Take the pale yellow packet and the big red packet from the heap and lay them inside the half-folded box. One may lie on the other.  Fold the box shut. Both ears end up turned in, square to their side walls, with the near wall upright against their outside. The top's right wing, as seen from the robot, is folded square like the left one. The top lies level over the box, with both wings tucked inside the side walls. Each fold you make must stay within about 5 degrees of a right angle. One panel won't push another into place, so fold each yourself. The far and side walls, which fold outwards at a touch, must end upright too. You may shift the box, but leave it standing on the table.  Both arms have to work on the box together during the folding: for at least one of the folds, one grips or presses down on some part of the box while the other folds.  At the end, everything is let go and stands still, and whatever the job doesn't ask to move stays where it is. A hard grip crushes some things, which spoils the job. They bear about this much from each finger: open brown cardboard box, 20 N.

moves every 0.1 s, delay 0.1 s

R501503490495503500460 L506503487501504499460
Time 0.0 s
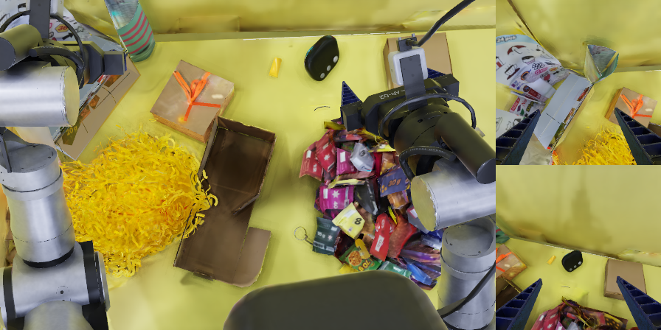C578 R549726336476559577596501529104e574720234 L435725344499582557600501500103e437702253

R503507480491505500460 L512506473502509499460
R499505479491505500460e512497506 L513509467502510499460e483518468
R500506478490505500474e518496509 L513508468503509499460e478514466
R502505478490504499487 L511509468503510500460
R501505479491505500500 L513509468502510499460
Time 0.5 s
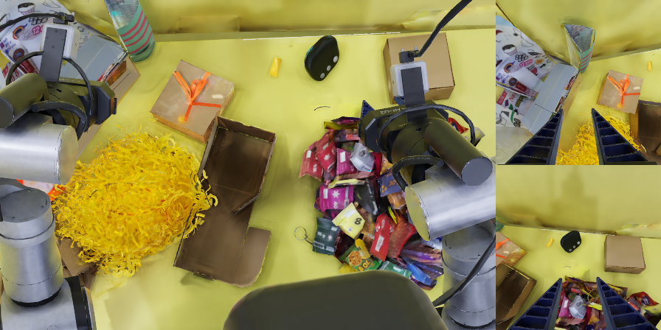C578 R551730325483572567598505519047e579718237 L441727331510580560599500484032e431709241

R501505479491506500500e522493512 L512508468502509499476
R500506477490505500500e569473527 L513508468503509499494e480505462
R504506479490504498500 L513508469503509499500e476501461
R505507478490504497500 L512509467502510500500
R503507477490504498500 L514508467502510499500
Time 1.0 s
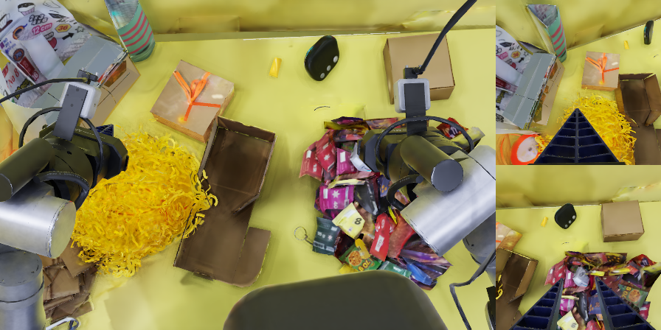C578 R552734313490584554599509506046e597709246 L449731314522576561594499467000e425713223

R503507478490504499500 L512508468502509499500
R503507479490505499500 L513508468502510499500e491497460
R503507478490505499500e517474517 L513508467502510499500e491495459
R504507478490505499500e513478513 L513509467502509499500
R504507479490505499500 L513509467502509498500
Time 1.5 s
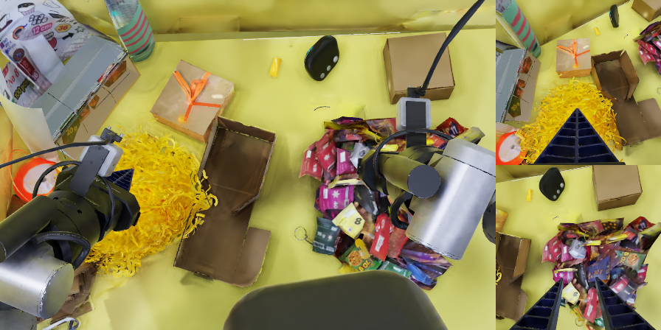C578 R553738301495593537599508494046e610695256 L456735298535573559586500449000e423713204

R503507478490505499500 L513510467502509498500
R503507478490506499500e506487507 L512510468502509499500
R504507478490506499500e506488505 L512512469502508499500
R504507478490505500500 L511515470501507499500
R503508478490505500500 L512517469500507498500
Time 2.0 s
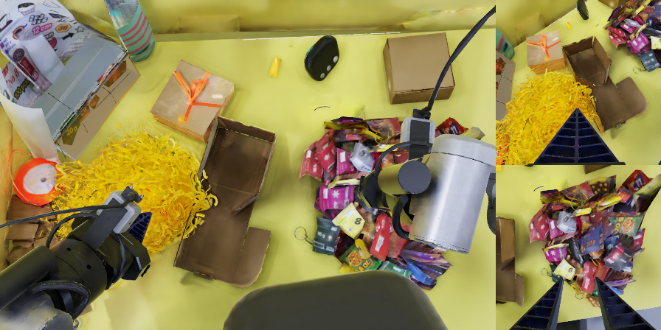C578 R554742289498598519598505482046e612689259 L463740282546570555576501435000e426710184

R504508478489506499500e505491502 L512519471501507498500
R503507477489506500500e507487504 L510523473500505498500
R505506481491505499500 L509523475499504498500
R502505488494503499500 L506514484
R501503495e505487505 L504512487500502499500
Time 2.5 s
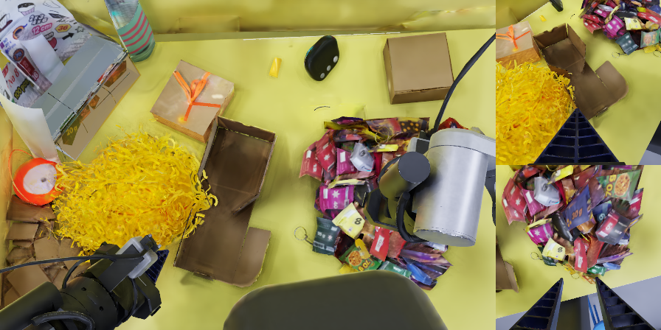C578 R556745278500600502596501472046e615686259 L468749269553568551568501427000e431704170

R500501498e508481507 L504513488e494488489
R502500500 L504513487499502499500e489487491
L504511488
Re505484506 L503509492
Re506479508 L503507493500501500500e488490497
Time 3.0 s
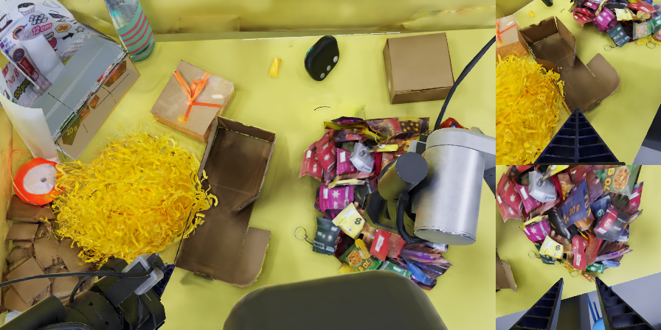C578 R556746277500600500596500472046e616682261 L470755264556567549566501424000e429699166

L502505494e482488499
L502506493
L502505495499501499500
Re505480507 L501505495e487492502
Re505477507 L501504496e484490502
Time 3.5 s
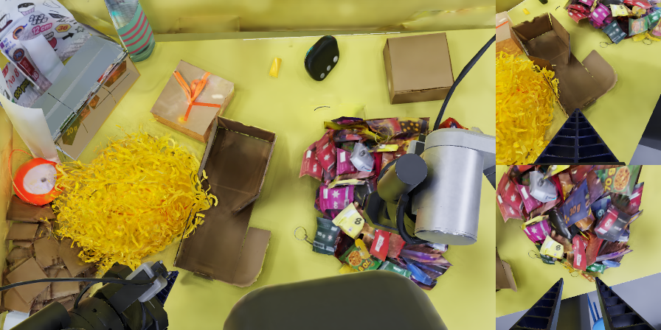C578 R556746277500600500596500472046e617678263 L471757262557567548564501423000e425696165

R502500501 L502504496
L501503497
L500501498e495497501
Le495497501
hold
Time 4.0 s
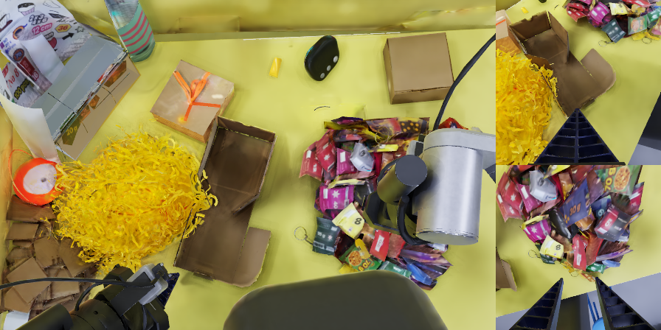C578 R556745277500600500596500472046e618674264 L471758261557567548564501423000e421693165

hold
hold
hold
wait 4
R499514495
R497528490
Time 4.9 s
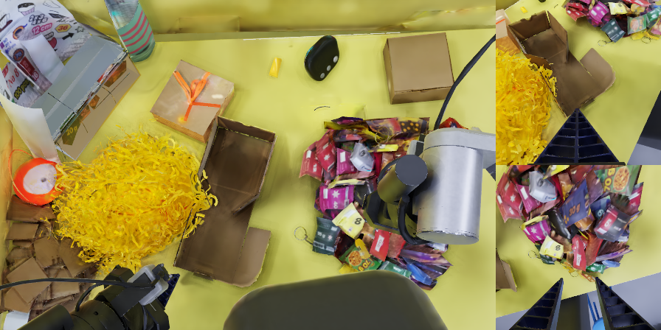C578 R556746278500600501596500472046e618673264 L471758261557567548564500423000e420693165

R497528485
R498524489
R498522493
R498519493
R498515495500501500500
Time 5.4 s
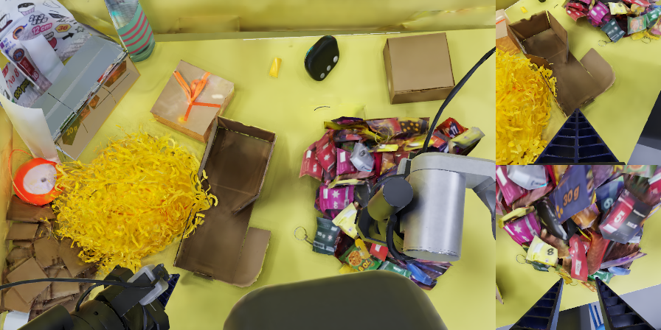C578 R555759274500600501596500471046e617680261 L471758261557567548564500423000e420693165

R499512497
R499510497
R499509498
R499508498
R499507499
